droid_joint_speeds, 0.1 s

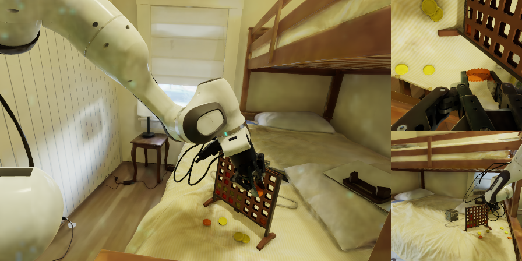R joints 64 34 -78 -135 27 160 83, 550 -208 314, 22 -43 -88, 89 -28 36, 30. Camera 30 -280 641, 83 47 -30, 51 -86 5

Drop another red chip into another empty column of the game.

[0.20, -0.08, -0.28, 0.07, 0.20, -0.16, 0.41, 1.00]
